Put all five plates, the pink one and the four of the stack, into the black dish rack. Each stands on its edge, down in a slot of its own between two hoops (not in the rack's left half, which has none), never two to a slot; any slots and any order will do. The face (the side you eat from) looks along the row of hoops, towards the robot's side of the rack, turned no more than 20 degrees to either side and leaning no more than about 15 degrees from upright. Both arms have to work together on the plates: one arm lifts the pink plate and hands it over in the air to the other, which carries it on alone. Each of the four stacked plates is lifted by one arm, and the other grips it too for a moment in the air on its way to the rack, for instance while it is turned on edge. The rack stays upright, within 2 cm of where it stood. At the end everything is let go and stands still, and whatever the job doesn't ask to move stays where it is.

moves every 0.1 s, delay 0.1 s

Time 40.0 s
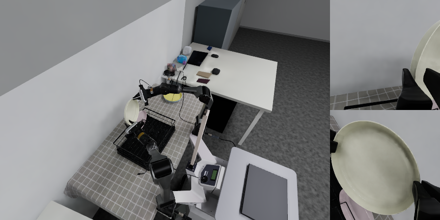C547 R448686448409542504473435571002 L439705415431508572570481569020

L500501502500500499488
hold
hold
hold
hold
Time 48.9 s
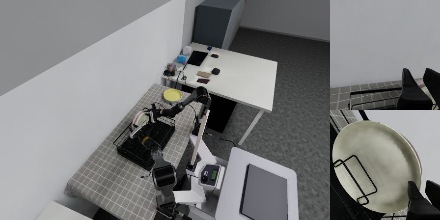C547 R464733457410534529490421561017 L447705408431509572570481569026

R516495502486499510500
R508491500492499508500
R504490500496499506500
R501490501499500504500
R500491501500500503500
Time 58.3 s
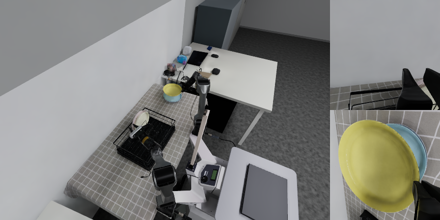C547 R541750546453587511585548478002 L447705408431509572570481569026

R500496501
hold
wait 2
R488492499504494499498
R476483499508488498498
R459470495513479496498
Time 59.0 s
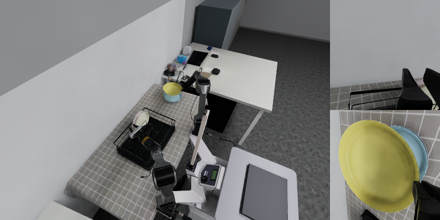C547 R540747547452587513585550481002 L447705408431509572570481569026

R445461489517472495498
R441457483520469494498
R442456479521469494498
R445456475521469494498
R447456473521470495498
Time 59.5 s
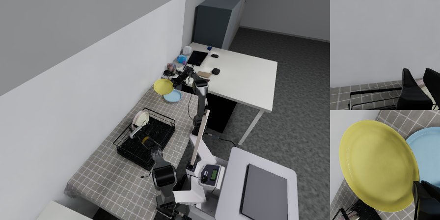C547 R518730541450585516585545527002 L447705408431509572570481569026

R450457469521471496498
R452456466522472496498
R455456463522472497498
R457455460522472498498
R461455457522473499498
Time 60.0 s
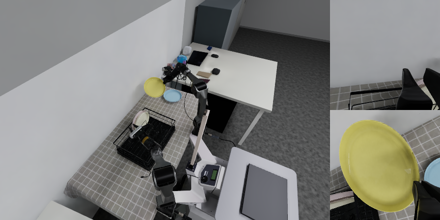C547 R496710526445581518565528571002 L447705408431509572570481569026

R463455455522474499498
R466456452523474500498
R467457450523474501498
R467461448524474503498
R466464446524473504498
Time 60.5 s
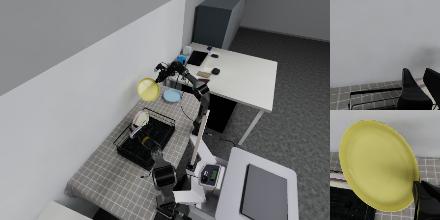C547 R481691504436575518530502595002 L447705408431509572570481569026

R463469445525473506498
R459472446526473508498
R455481446526473510498
R453490445525474510498
R453502445523475510498
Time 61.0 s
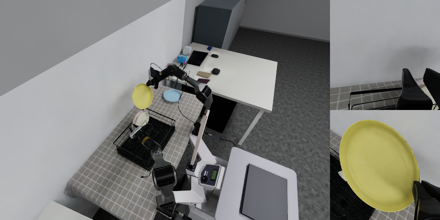C547 R466681478423564510488471595002 L447705408431509572570481569026

R453508444522477511498
R459510449520480511498
R465510453518483510498
R473509466513488508498
R479508476510492506498
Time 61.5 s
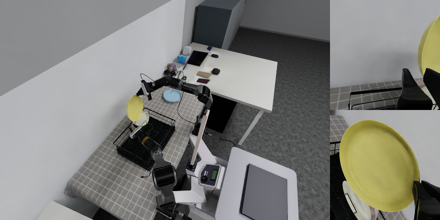C547 R452683453415552497464444575002 L447705408431509572570481569026

R485507489506497504498
R489505496503500503498
R492504501
R493504503
R493505503
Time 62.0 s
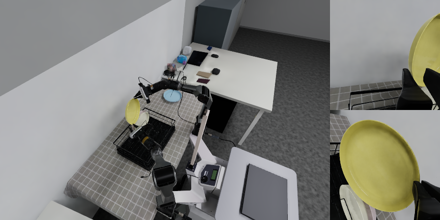C547 R450684448413549495462438569002 L447705408431509572570481569026

R493504503
R494504502
R496503501
R498502500
hold
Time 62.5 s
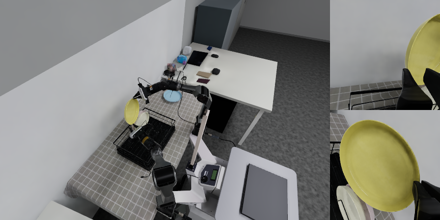C547 R448686449412548497463437569002 L447705408431509572570481569026

hold
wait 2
L493499507
L487498514
L482497520500501501500
L480499523
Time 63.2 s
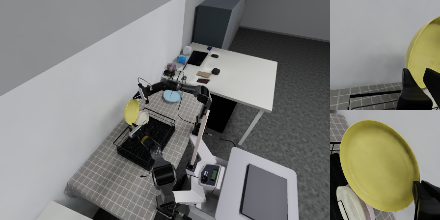C547 R448686449412548497463437569002 L445704409431508572569481569026

L484502520
L489503515
L493504511
L494504508
L496504507
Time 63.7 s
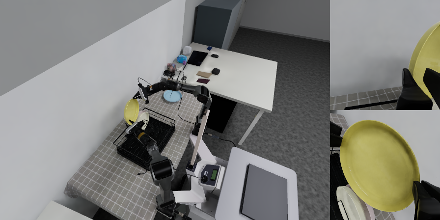C547 R448686449412548497463437569002 L440704415431507572570481569026

L496504506
L497504505
L497504505
L498504505
L498504504
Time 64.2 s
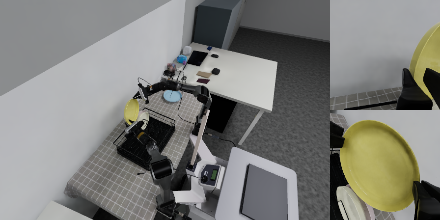C547 R448686449412548497463437569002 L439704415431507572570481569026

L498503503500500499474
L499502502500500500474
L499500501500500500489
hold
hold
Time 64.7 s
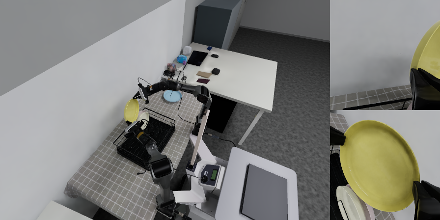C547 R448686449412548497463437569002 L439705416432509572570481569002

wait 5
L500500500500500500525
L500500500500500500525
L500500500500500500516
hold
hold
hold
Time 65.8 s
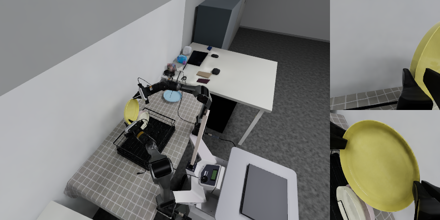C547 R448686449412548497463437569002 L439704416432508572570481569026

hold
L506501494
L512501488
L516501481
L521498477
R511499497499500501498 L517495479
R522498494499501502498 L513494482
R533499493499502504498 L507495488
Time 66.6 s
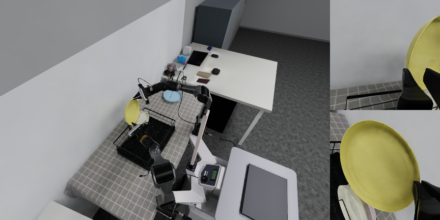C547 R450687448413549497463438569002 L445706411432510573571481568026

R539497494499503507498 L504496492
R534497497499503507498 L502496495
R530504506499506508498 L502496495
R528510514498509509498 L501496495
R524510516499509508498 L501496495
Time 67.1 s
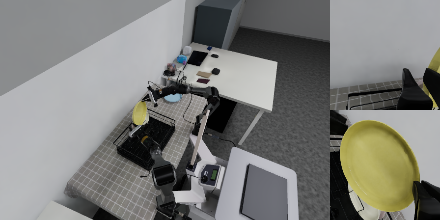C547 R464690447410545500469437571002 L446705409432510573570481568026

R519512519500510507498 L501497496
R514513519501509506498 L501498498
R512513519501509506498
R509509516502507505498
R505506511502505504498
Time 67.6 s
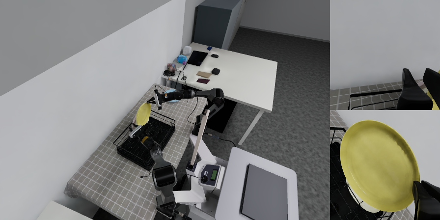C547 R471699453409540510480437575002 L446704408431508572570481569026

R502505508503503503498
R500504506503502503498
R499504504503501502498
R499504503503501502498
R498505503
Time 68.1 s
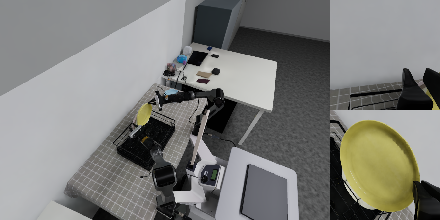C547 R472703455409538514484435574002 L446704408431508572570481569026

R498507502502500501498
R497507502
R497505501
R498502501
R498501501
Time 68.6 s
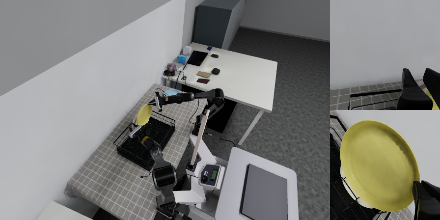C547 R472705456409538515484433573002 L446704408431508572570481569026

R498500501
R498500501
R498500501
hold
hold
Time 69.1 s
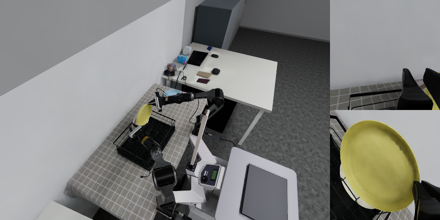C547 R471705456408537515485433572002 L446704408431508572570481569026

hold
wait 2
R499504499500500499498
R498508498
R499512498
R500513499
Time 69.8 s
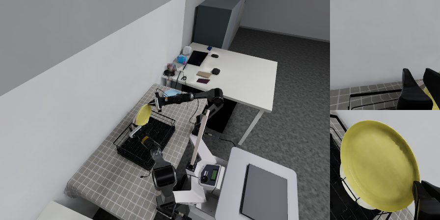C547 R471707455409537515484433572002 L446704408431508572570481569026

R500513499501500499498
R500512499
R500515499502500499498
R500516499502500498498
R500511499
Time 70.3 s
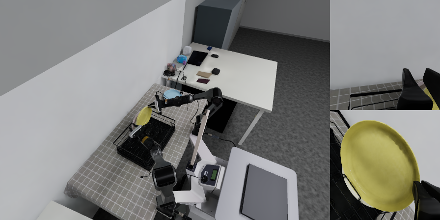C547 R471712455409538516484432572002 L446704408431508572570481569026

R500505499
hold
hold
hold
hold
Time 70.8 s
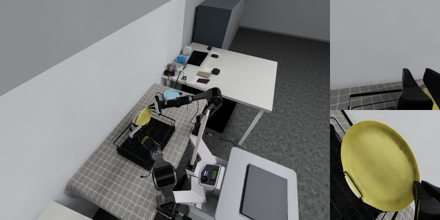C547 R471714455409539517483431571002 L446704408431508572570481569026

hold
R499512500502499499498
R498524499504500498498
R497534498505500498498
R497537498506500498498
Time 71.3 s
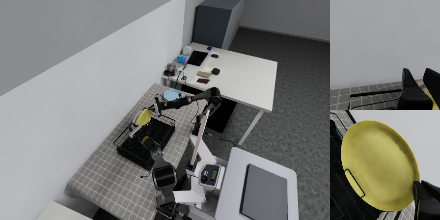C547 R470719454410540517482430569002 L446704408431508572570481569026

R497532499504500498498
R498525499504500499498
R498516499
R498510499
R499504500
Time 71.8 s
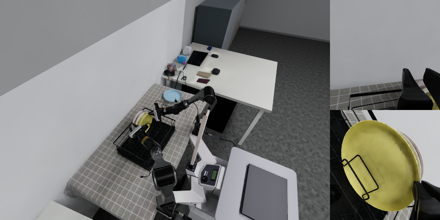C547 R470732454412542520480427566002 L446704408431508572570481569026

hold
hold
hold
hold
R499499500501499500516
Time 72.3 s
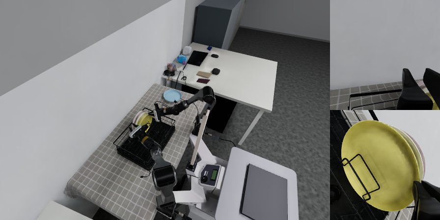C547 R470732454411542520480427565002 L446704408431508572570481569026

R500499500501499500516
R500500499500500500511
hold
R501502500
hold
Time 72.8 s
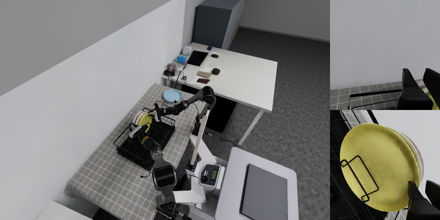C547 R469732454411540520481426565017 L446704408431508572570481569026

hold
R508500500498500500500
R515498500495499502500
R518498499494499502500
R516498499494499502500
R510499499496500501500
R506500500
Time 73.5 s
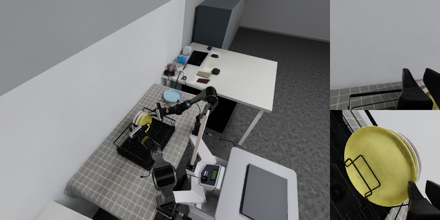C547 R474730454409539517483429569017 L446704408431508572570481569026

R504501501
R504501501
R504502501
R504502501
R502501500
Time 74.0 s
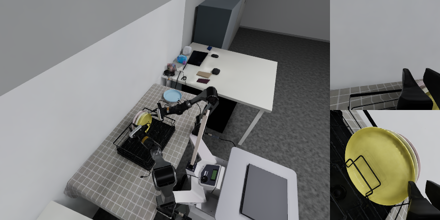C547 R475730454409539517483430570017 L446704408431508572570481569026

R501501500
hold
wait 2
R502495514497505500500
R503489527493511501500
R507482548487519502500
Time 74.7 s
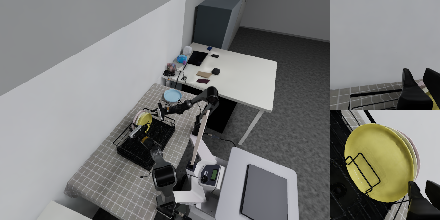C547 R476730456410540519484432571017 L446704408431508572570481569026

R510475562482525503500
R514482570477530501500
R516491571475531499500
R519503569473530498500
R521513567471530498500
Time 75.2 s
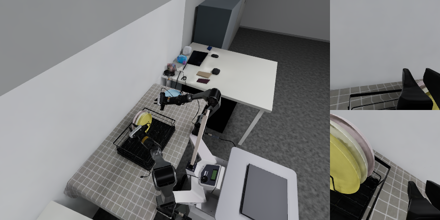C547 R481724483422548540515452587017 L446704408431508572570481569026

R525521563470530498500
R527524560470529498500
R530525557470530499500
R533526554470529500500
R537526550470529501500
